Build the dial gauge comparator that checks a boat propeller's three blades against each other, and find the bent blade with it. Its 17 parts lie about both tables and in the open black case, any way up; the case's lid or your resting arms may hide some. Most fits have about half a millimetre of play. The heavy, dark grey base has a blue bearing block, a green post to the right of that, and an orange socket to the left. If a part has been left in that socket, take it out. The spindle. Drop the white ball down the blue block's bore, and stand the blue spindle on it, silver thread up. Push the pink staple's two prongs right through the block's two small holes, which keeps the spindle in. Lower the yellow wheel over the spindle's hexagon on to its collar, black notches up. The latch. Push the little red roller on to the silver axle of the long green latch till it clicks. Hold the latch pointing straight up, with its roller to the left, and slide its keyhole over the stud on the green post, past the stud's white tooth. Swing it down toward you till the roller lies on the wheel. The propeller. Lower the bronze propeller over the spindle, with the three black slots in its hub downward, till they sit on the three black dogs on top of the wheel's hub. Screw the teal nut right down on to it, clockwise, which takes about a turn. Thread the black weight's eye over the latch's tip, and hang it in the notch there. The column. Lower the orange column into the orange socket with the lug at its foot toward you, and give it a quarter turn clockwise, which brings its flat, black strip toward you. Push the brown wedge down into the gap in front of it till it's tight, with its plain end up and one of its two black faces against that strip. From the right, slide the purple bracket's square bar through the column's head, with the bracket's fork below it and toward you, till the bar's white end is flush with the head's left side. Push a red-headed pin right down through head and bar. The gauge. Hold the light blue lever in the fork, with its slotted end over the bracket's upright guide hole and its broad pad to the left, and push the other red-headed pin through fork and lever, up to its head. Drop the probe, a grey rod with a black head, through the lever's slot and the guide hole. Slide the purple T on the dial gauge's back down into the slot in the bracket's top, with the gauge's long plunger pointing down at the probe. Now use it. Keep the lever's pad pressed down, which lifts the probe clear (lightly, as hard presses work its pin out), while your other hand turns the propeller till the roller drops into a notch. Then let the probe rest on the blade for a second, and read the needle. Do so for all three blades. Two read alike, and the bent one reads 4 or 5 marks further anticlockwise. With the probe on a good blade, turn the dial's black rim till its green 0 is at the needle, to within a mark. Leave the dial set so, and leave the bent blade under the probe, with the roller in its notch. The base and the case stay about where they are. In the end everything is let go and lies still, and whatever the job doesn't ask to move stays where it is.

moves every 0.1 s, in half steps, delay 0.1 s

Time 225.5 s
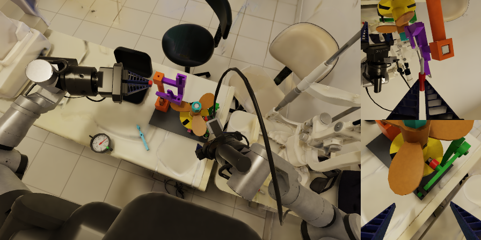C572 R527673289478583551591498542103e592625218 L477627323598518508495482598011e380618259

L520440548480470468490
L518450541482474474490
L514460533485478477490
L508482521491486484490
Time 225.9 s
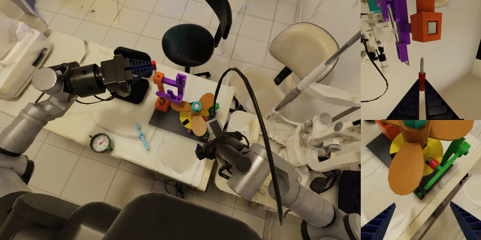C572 R527673289478583551591498542103e592625218 L480616333596501527473499596011e381623256

L505500511495492491490
L502516506497496497490
L502526501
L501532502
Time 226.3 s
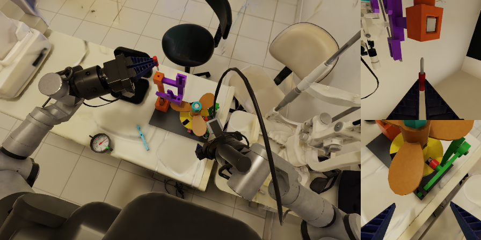C572 R527673289478583551591498542103e592625218 L481617335595496532468504595011e382626255

L501530502
L499518502
L498506501
hold
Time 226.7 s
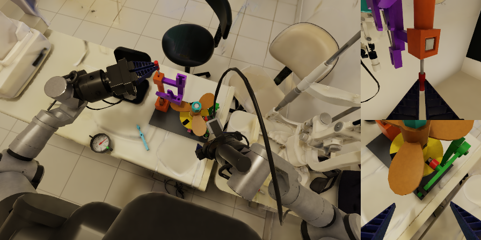C572 R527673289478583551591498542103e592625218 L481621335595497532468504595011e384628254

hold
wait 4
L499502498499500504490
L497504497500500508490
L498506499500500508490
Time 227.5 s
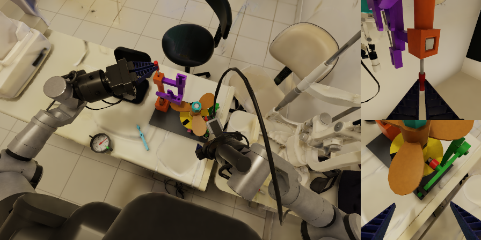C572 R527673289478583551591498542103e592625218 L481621335595498532468504595011e383628254

L500504500
hold
L500504500
L500506500
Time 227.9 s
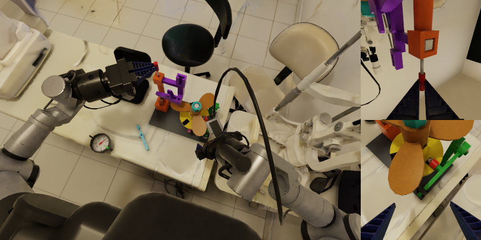C572 R527673289478583551591498542103e592625218 L481622335595500532468503595011e382626254

L500508500
L500510500
L500510500
L500510500
L500510500
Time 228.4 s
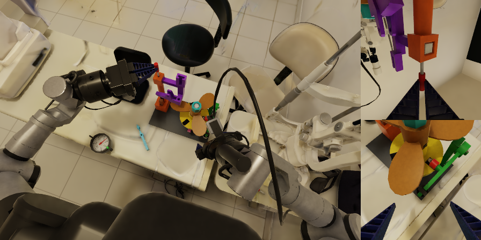C572 R527673289478583551591498542103e592625218 L481623335595500532468503595011e383627254

L500510500
L500510500
L500508500
L500508500
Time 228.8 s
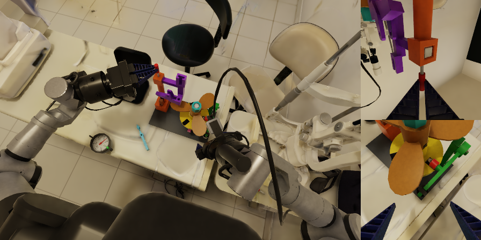C572 R527673289478583551591498542103e592625218 L481625335595500532468503595011e383628254

L500510500
L500510500
L500510500
L500510500
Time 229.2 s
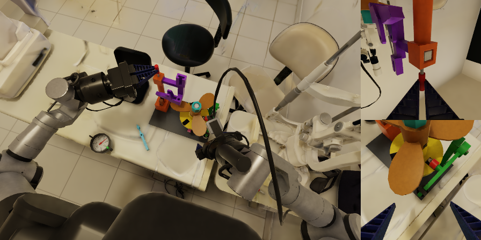C572 R527673289478583551591498542103e592625218 L481626335595500532468503595011e383628254

L500510500
L500508500
L500510500
L500512500
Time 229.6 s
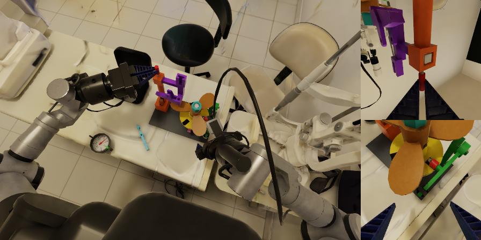C572 R527673289478583551591498542103e592625218 L481627335595500532468503595011e384629254

L500512500
L500510500
L500510500
L498510501
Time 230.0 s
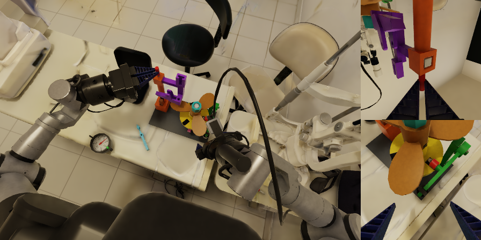C572 R527673289478583551591498542103e592625218 L481629335595500532468503595011e384630253

L498510501
L500510500
L500510500
L500510500
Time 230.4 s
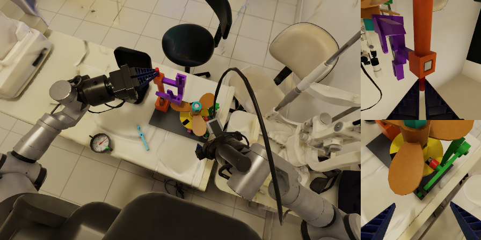C572 R527673289478583551591498542103e592625218 L481630335595500532468503595011e385631253

L500510500
L500510500
L500510500
L500508500
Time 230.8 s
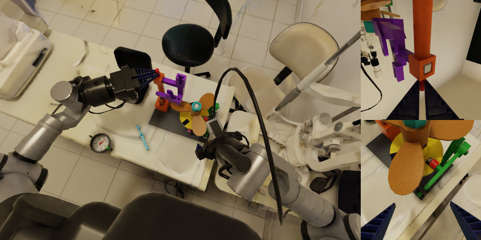C572 R527673289478583551591498542103e592625218 L481631335595500532468503595011e385631253

L498508501
L498508501
L500508500
L500508500
L500508500
L500508500
L500508500
L500508500499500502514
L500508500499500502513
L500506500498500501510
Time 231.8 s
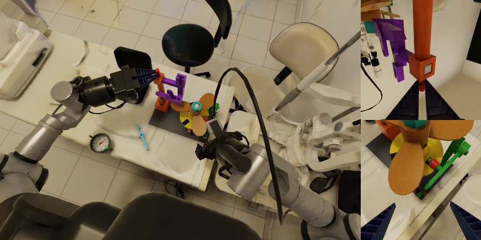C572 R527673289478583551591498542103e592625218 L481632335595501532468503595017e385631253

L498496501
L498496501
hold
L465498487
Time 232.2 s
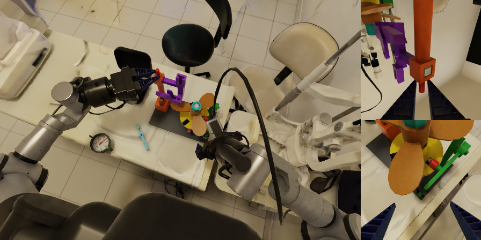C572 R527673289478583551591498542103e592625218 L481632335595501532468503595023e385631252

L433500476501502502500
L443512477505504509500
L472516483506508513500
L488530474511518524500
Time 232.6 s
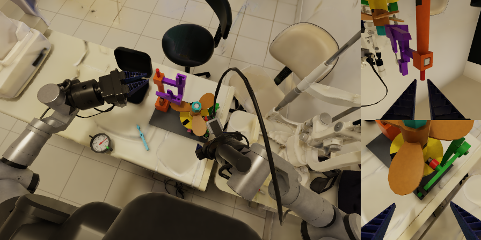C572 R527673289478583551591498542103e592625218 L472633331595503530470501595023e381628249

L489542468516526535500
L491544467517528537512
L492544467515528537512
L492546467515528537507
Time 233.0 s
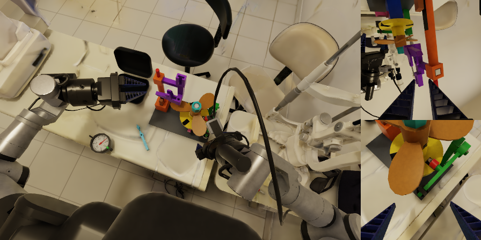C572 R527673289478583551591498542103e592625218 L470642324596524514489486598030e379621253

L491544467517528537500
L490544465517528537500
L492544465517530537500
L494544464517530537500
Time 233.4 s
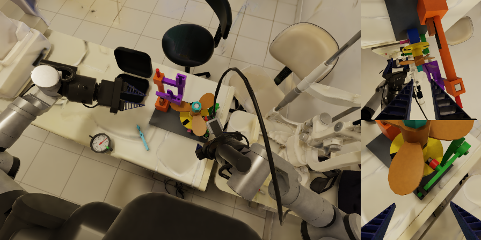C572 R527673289478583551591498542103e592625218 L467652317588548500514475596034e378613259

L492544465517528537500
L491542463517530537500
L491542463517530537500
L492542465515530537500
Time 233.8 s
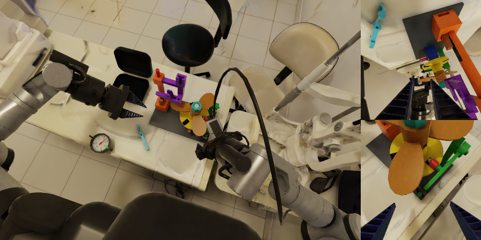C572 R527673289478583551591498542103e592625218 L465661310570571491540471587034e379607264

L491542463515530537500
L492542465517530537500
L491542463517530537500
L493542462517530537500
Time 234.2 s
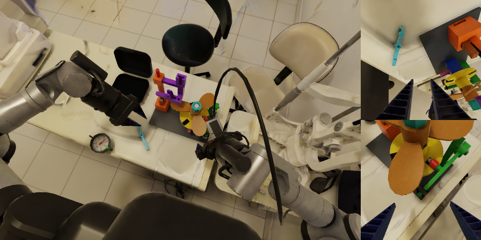C572 R527673289478583551591498542103e592625218 L462671303546588488564477573034e382604269

L495542462514530535500
L495540462514530535500
L494538464514530535500
L496532472512524528500
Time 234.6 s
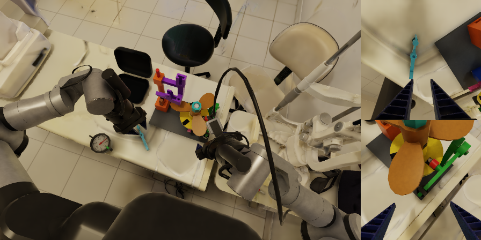C572 R527673289478583551591498542103e592625218 L460680296518598492582489557034e388606275

L498526478511520522500
L497520482508516519500
L499516484506514515500
L500508492504508507500
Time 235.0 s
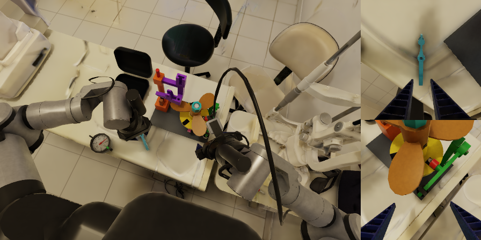C572 R527673289478583551591498542103e592625218 L459685292502600498589500545034e394609279

L501502496
hold
hold
L501524502
L501550502498500501500
